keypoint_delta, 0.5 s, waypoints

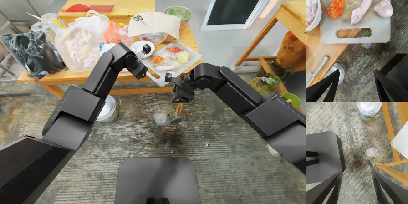R 99 456 294, -43 90 7, 17 0 99, 56. L -70 436 431, 23 90 37, 67 12 -73, 66. Base. Camera 546, 0 87 50, 100 0 0

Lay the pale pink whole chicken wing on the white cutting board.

R501500499496500498500500506 L500500499503501499497499505 B525500500
